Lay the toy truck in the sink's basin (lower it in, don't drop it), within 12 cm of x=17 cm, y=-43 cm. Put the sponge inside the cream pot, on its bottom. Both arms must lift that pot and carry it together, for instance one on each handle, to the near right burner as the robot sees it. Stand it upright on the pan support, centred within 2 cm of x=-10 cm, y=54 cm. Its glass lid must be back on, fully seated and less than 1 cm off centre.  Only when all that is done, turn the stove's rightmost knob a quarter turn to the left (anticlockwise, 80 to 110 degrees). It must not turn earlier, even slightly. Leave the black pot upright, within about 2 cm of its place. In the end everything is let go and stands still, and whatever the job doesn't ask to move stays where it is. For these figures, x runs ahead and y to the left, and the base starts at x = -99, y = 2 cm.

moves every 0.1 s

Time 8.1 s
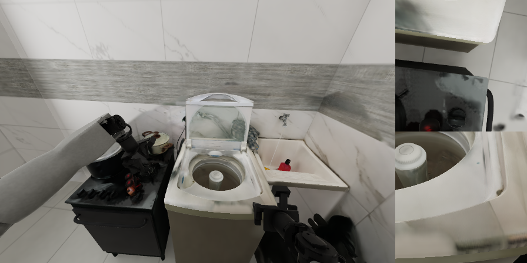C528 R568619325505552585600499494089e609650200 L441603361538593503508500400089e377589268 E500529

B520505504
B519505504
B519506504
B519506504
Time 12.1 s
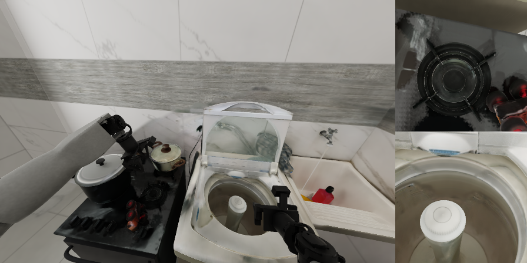C528 R567618325505552585600499495089e610649201 L441602361538593503508500400089e377588267 E500529

B519505504
B519505504
B519505504
B519505504
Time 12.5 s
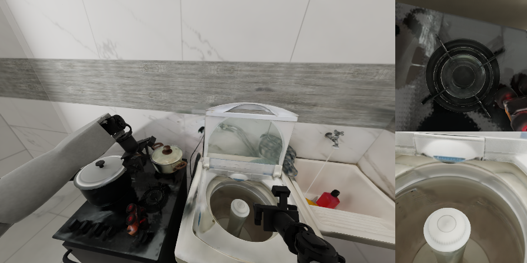C528 R568624324505552585600499494089e610656200 L442608360538593503508500400089e378595266 E500529

B520505503
B520505503
B520505504
B519505504
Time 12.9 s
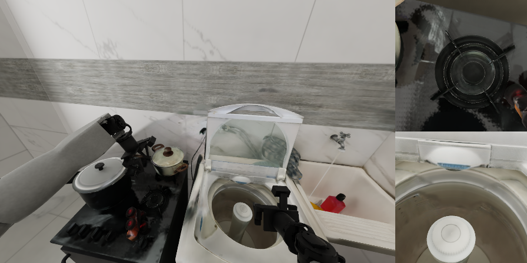C528 R568622322505552585600499494089e610654197 L442606358538593503508500400089e378593265 E500529

B519505504
B519505504
B519505504
B519505504
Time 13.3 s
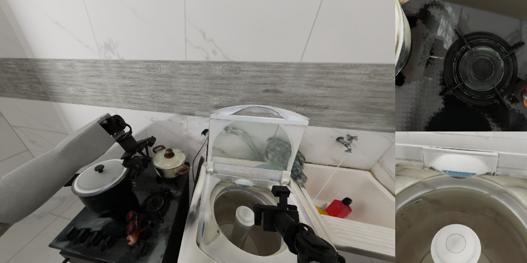C528 R568618326505552585600499494089e610649201 L442602362538593503508500400089e377589268 E500529

B519505504
B519505504
B520505503
B520505504
